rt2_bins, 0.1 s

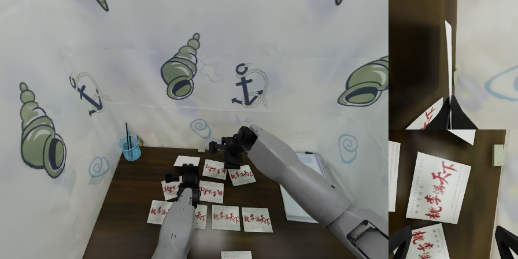R 625 -72 90, 19 28 -94, 98 0 20, 90. L 601 77 62, 88 -2 -47, 47 0 88, 1. Base. Camera 160 60 808, 66 0 -75, 1 -100 0

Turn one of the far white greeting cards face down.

0 128 128 128 128 128 128 0 132 133 126 131 131 141 255 128 128 128
